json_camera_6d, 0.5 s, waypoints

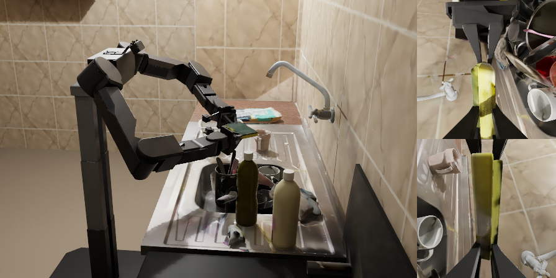R 127 -12 1824, 72 -22 66, 16 -87 -47, 10. L 109 -52 1892, 44 50 -75, -14 86 49, 11. Camera 789, 0 -94 -34
{"right": {"position": [0.127, -0.012, 1.824], "rotation": [-0.677, -0.437, 0.592, 0.155, -0.871, -0.466], "gripper": 0.010}, "left": {"position": [0.109, -0.052, 1.892], "rotation": [-0.886, 0.109, -0.451, -0.142, 0.862, 0.487], "gripper": 0.011}}

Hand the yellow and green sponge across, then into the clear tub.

{"right": {"position": [0.125, -0.013, 1.824], "rotation": [-0.679, -0.436, 0.591, 0.155, -0.871, -0.466], "gripper": 0.045}, "left": {"position": [0.109, -0.054, 1.889], "rotation": [-0.889, 0.112, -0.444, -0.135, 0.862, 0.488], "gripper": 0.000}}
